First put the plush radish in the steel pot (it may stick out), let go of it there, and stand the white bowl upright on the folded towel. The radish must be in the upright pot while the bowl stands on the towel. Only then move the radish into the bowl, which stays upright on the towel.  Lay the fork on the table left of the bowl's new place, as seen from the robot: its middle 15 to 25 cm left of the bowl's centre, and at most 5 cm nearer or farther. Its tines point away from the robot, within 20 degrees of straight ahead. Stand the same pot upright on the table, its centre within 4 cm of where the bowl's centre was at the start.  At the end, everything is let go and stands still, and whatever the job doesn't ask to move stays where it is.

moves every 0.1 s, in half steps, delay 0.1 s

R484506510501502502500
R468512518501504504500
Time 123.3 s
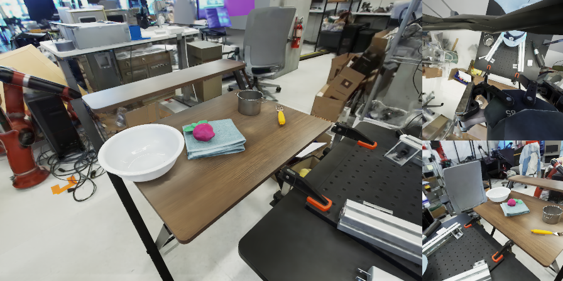C536 R578487333531595500448517416087e645413254

R426530541503508509500
R388544561503514514500
R357556574502518516500
R341560584500522517500
R332560589497524516500
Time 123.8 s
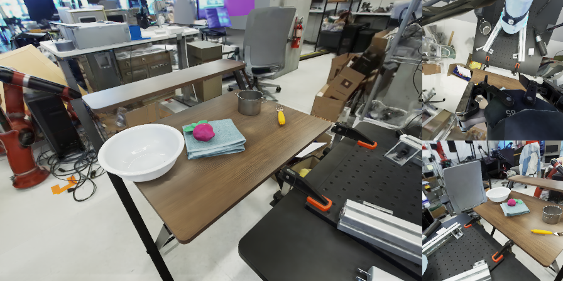C536 R564493341523597503444516419087e638409262

R330560594497524516500
R329560597498524518500
R327560600498524518500
R327560598496524518500
R327560598496524518500
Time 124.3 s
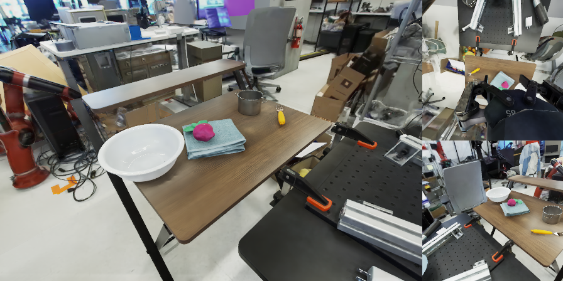C536 R536505356512599502433510426087e618403282

R339554591496522518500
R354548584495520517500
R387536565496516512500
R414522550497514510500
R443508531496510508500
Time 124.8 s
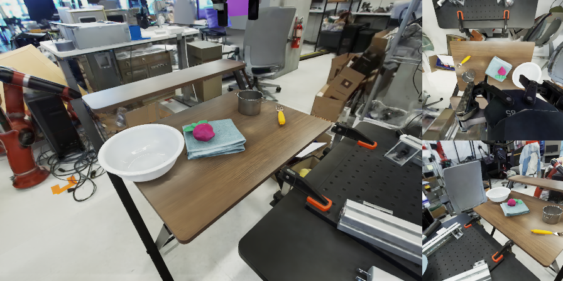C536 R512515370503600501426503433087e600407300

R464498517498508505500
R476492511498506505500
R483490506498506505500
R487492505498504505500
R487494505497504503500
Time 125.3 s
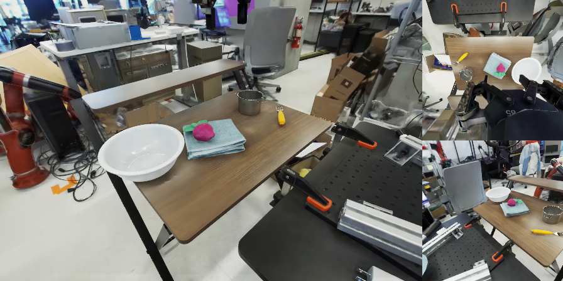C536 R508517372501600501424502435087e597409304

R491496505
R493498505
hold
hold
hold
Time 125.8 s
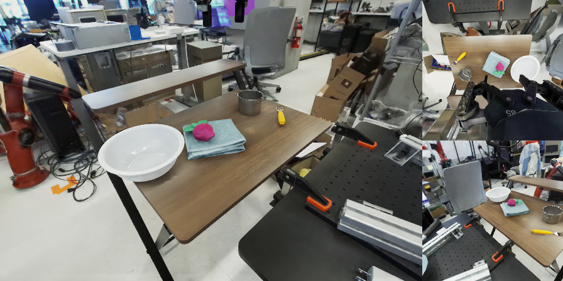C536 R506516373500600500423500436087e596409304

R503500497
R503498497
R503498497
R503498497
R503498497
R504498499
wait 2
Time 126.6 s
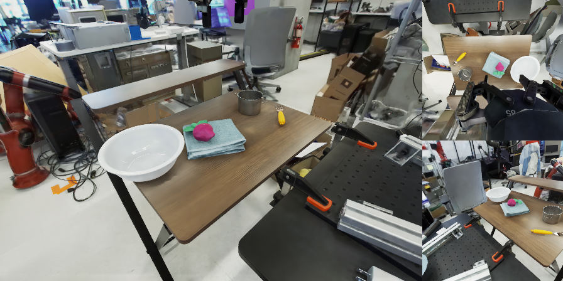C536 R506516373500600499423500436087e596409305

hold
R497514503499502498500
R489530506497502497500
R474572516488504491500
R459612527483504487500
R443646537477506483500
R433668545474508482500
